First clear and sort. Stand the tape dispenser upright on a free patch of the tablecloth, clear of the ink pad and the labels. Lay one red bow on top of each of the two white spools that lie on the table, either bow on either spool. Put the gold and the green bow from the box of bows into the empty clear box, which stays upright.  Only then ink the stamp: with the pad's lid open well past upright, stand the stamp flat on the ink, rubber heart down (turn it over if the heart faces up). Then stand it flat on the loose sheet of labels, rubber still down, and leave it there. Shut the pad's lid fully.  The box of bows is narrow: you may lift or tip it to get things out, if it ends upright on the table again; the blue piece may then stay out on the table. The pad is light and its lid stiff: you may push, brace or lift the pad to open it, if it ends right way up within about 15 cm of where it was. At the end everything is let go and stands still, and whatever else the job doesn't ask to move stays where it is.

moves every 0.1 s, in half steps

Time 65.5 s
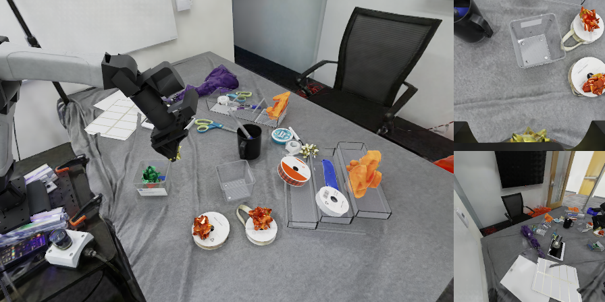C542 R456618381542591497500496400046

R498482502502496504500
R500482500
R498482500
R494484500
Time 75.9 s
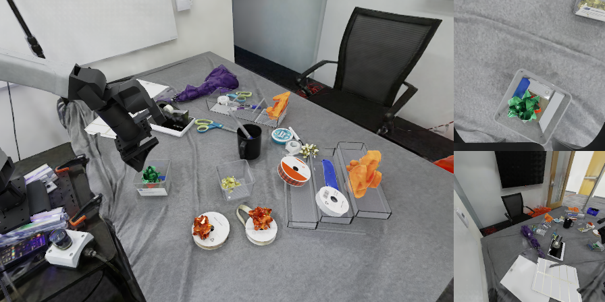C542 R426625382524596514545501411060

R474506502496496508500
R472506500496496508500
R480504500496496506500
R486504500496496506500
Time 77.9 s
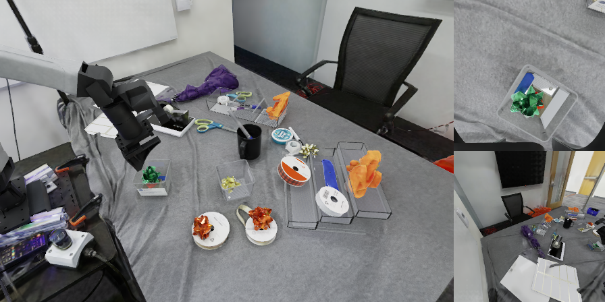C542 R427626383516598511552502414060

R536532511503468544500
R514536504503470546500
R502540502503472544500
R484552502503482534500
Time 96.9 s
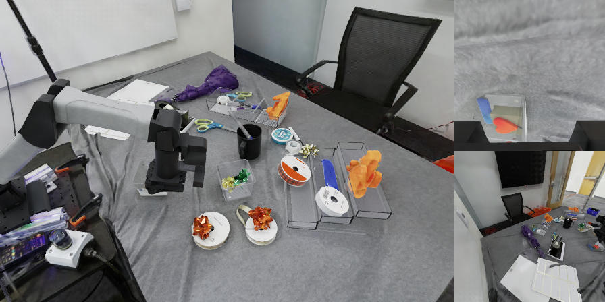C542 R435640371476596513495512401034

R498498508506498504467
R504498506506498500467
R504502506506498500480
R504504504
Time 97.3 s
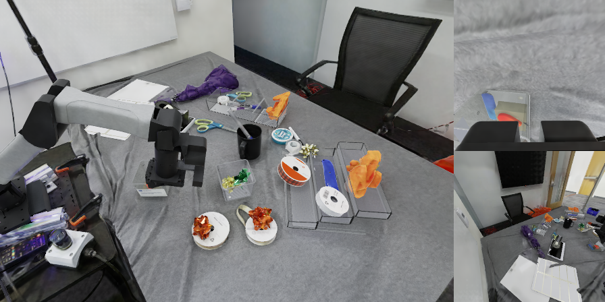C542 R434639371475596514496513401001

R504504504
R504504504
R516464504502498484500
R528424502503498468500
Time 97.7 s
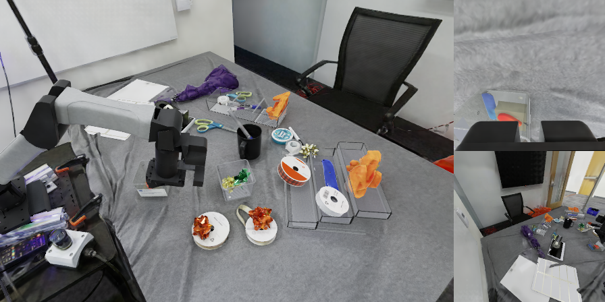C542 R435639371475596514497514401001

R546410513503492454500
R562398523505486442500
R569406535505480436500
R569424541505478438500
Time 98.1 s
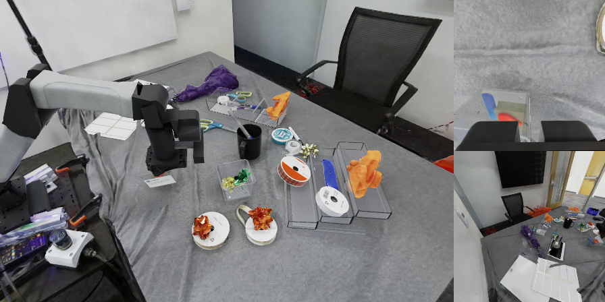C542 R442628374497599515507515401001

R569442545505476440500
R575446543507478440500
R581444541509480436500
R587436540511482432500
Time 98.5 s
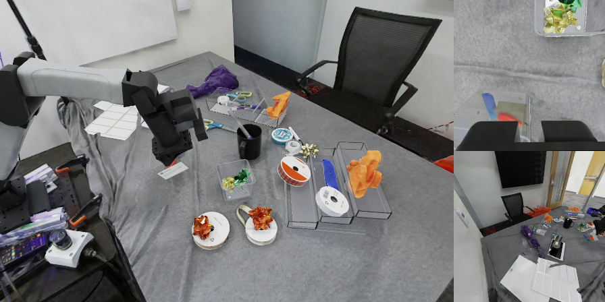C542 R449626381516597519522515404001

R589434540513484430500
R591434540515486426500
R591436540515486426500
R591436540517486424500
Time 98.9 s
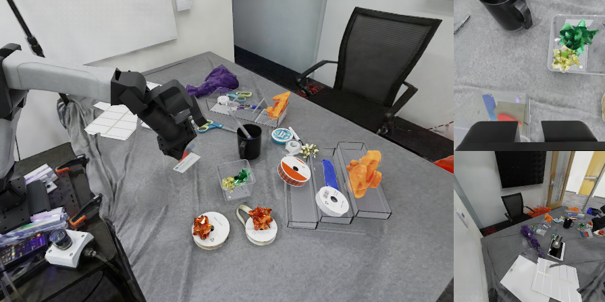C542 R458625385538589526532513406001

R595430540517486422500
R597422538517488420500
R593416536519490418500
R589412534519492416500
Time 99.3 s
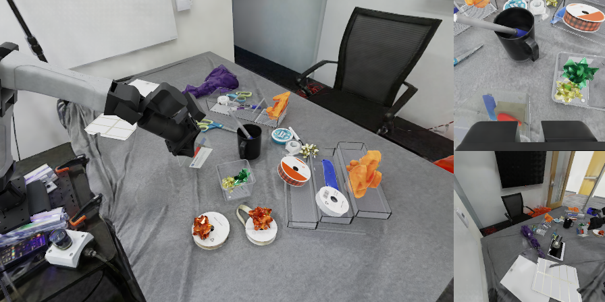C542 R467626389558574534540510409001

R576414527521496418500
R566416523521498418500
R558416519523498418500
R554412517523500418500
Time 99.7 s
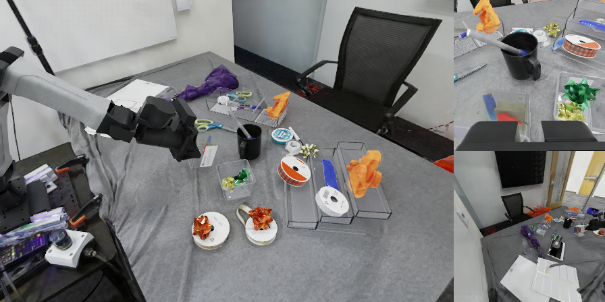C542 R471629392573556539544505411001

R552408517523500420500
R550410517523500420500
R538426511523500424500
R522454506523500432500
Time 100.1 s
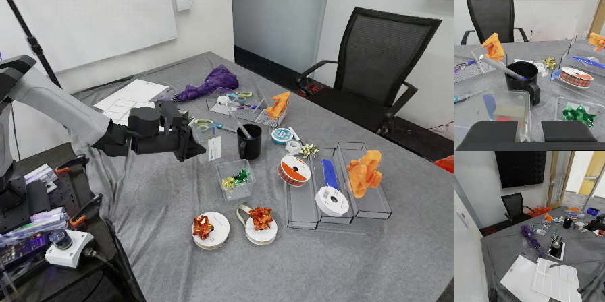C542 R475626394585529544546499411001

R500488502519500446500
R490502496519502454500
R494478494515502462500
R498462492515502460500
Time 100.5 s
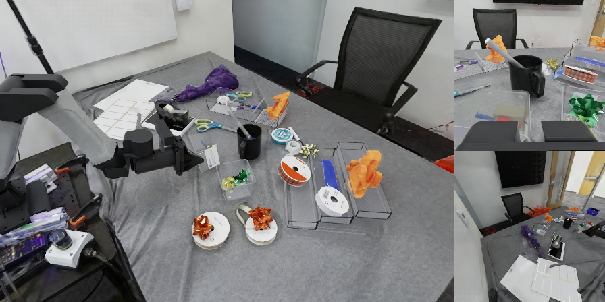C542 R472636394587518546547498412001

R502450490515502456500
R502458488515504462500
R496478486510504474500
R494482488508504482500
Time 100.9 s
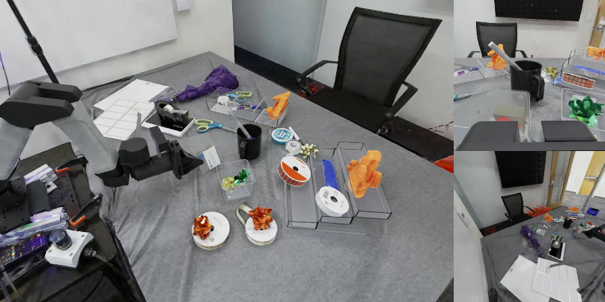C542 R471638394588508546547496412001

R498474490508504484500
R498472490508504484500
R498478490508504488500
R496484488508504490500
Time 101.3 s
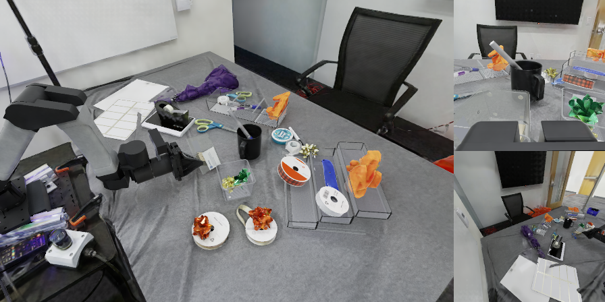C542 R471639394589506546546496411001

R496488488506504492500
R496488488506504492500
R496488488506504494500
R496488488504504494500
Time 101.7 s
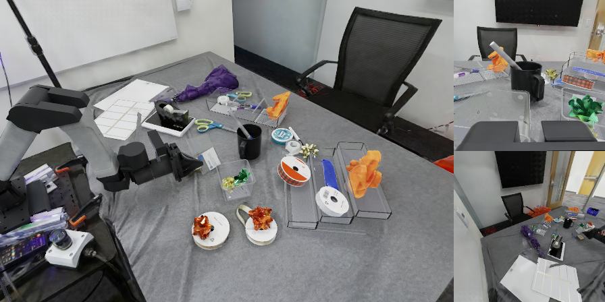C542 R471639394589504546546496411001

R496488488504504494500
R496486488504504496500
R496486488504504496500
R496488488504504496500
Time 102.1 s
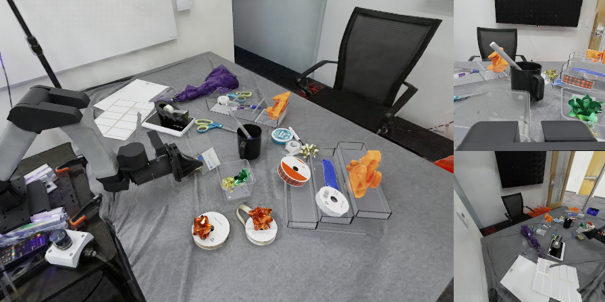C542 R470639394589503546546496411001

R498488490504504496500
R500486492
R502486496
R502486498
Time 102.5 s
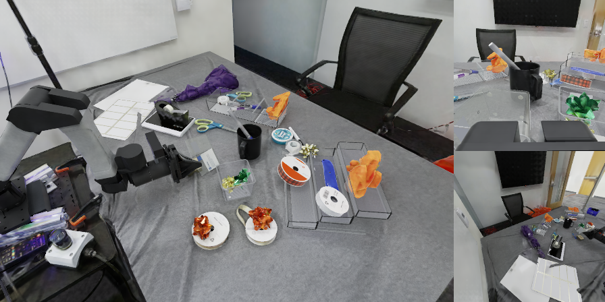C542 R470639393589503545545497411001

R504488500
R502490500
R502490500
R502492500
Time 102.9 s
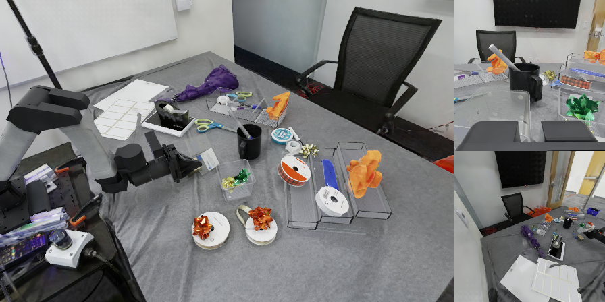C542 R470638393589502545545497411001

R502494500
R502494500
R502494500
R502494500
R502494500
R502494500
R502494500
R502494500
R502494500
R502494500
R524492508498498506500
R546488515494498514500
R554474517490500528500
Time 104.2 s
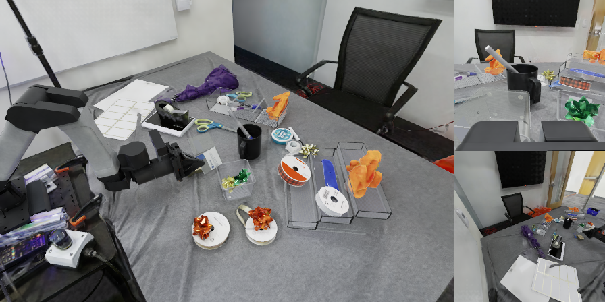C542 R474636393589504545545498411001

R546464519485500540500
R524468512483500552500
R508482512479498562500
R470516503477498572500
